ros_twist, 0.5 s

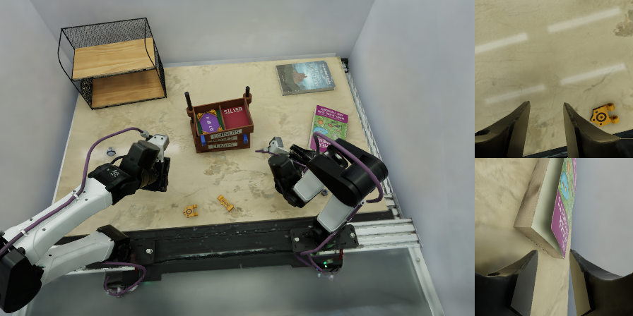R 269 -315 54, 81 -51 -29, 6 -41 91, 39. L 202 185 93, 54 -15 -83, -26 -96 0, 40. Camera -166 -35 902, 47 -3 -88, -8 -100 -1

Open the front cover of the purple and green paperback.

right_twist: {linear: {x: -0.001, y: 0.000, z: 0.000}, angular: {x: 0.00, y: 0.01, z: 0.00}}
right_gripper: {position: 0.038}
left_twist: {linear: {x: 0.000, y: 0.000, z: 0.000}, angular: {x: 0.00, y: 0.00, z: 0.00}}
left_gripper: {position: 0.040}
